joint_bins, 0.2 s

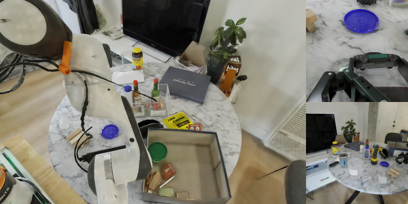R joints -2 47 -38 -142 100 95 -1, 352 -117 26, 56 62 -55, 76 -65 3, 72. Camera 130 -470 743, 58 40 -71, 58 -81 2

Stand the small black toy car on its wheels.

127 131 130 130 130 127 127 91
